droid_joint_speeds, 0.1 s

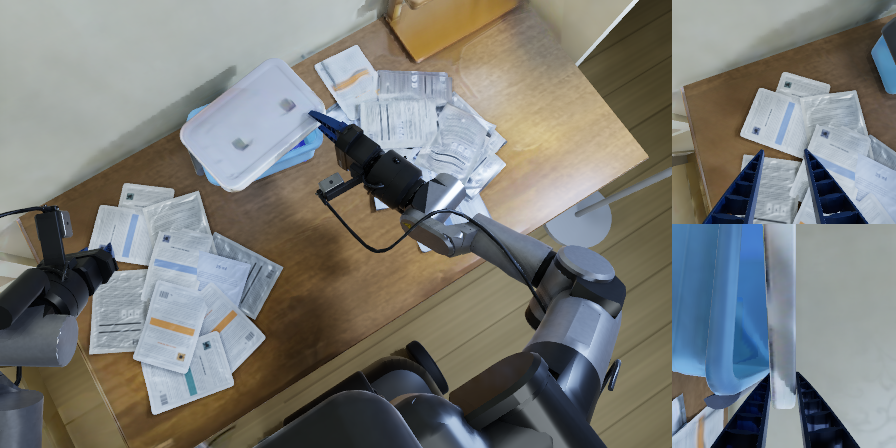R joints -13 -51 29 -87 120 16 -12, 541 -268 166, 95 31 -10, 9 3 100, 22. L joints -43 46 -24 -96 48 72 75, 532 201 159, 54 -20 -82, -34 -94 0, 39. Camera 191 -97 1009, 18 -11 -98, -53 -85 0

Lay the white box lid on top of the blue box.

[0.35, 0.42, -1.25, -0.66, -0.42, -1.92, -0.92, 0.81, 0.00, 0.00, 0.00, 0.00, 0.00, 0.00, 0.00, 0.61]
